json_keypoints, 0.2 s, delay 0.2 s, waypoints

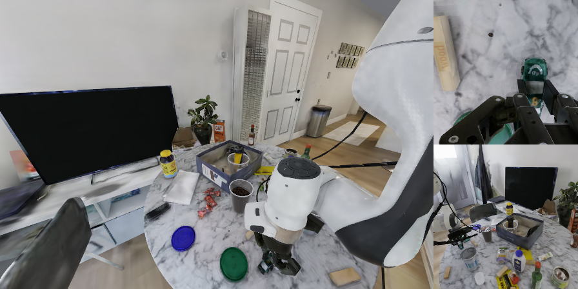R 380 283 30, 1 1 -100, -98 20 -1, 25. Camera 330 533 530, 65 -61 -44, -69 -72 -3
{"arm": {"points": [379.3, 281.6, 149.9, 402.7, 278.5, 30.1, 358.2, 287.4, 29.8]}}

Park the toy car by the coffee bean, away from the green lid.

{"arm": {"points": [365.3, 253.0, 165.5, 373.9, 248.2, 45.5, 356.7, 258.5, 45.5]}}
